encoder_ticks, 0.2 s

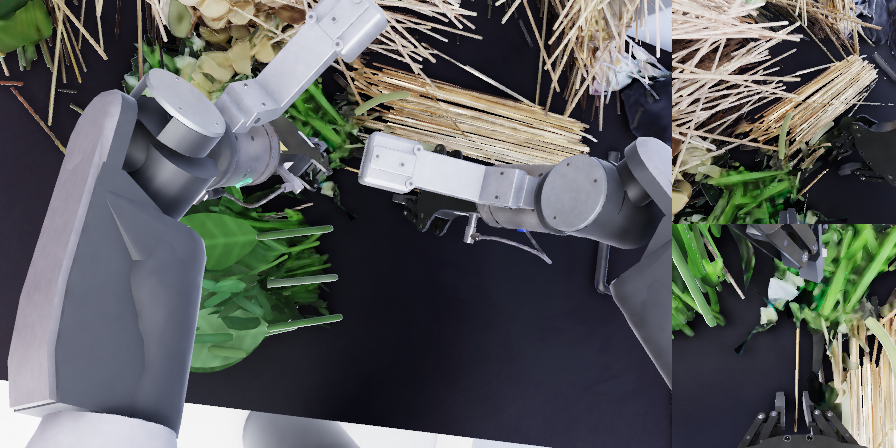R joints 19 5 -45 -49 -37 22 49, 342 -14 12, 2 25 -97, 100 -7 1, 17. L joints -2 5 5 -64 21 31 -51, 359 102 46, 20 -54 -82, -59 -73 34, 0. Camera 264 237 715, 3 -25 -97, 19 -95 25
2265,2100,1538,1487,1626,2303,2605,17,2031,2104,2102,1323,2285,2403,1471,0

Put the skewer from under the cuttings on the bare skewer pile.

2266,2097,1538,1495,1626,2299,2602,13,2031,2104,2102,1323,2285,2403,1471,0
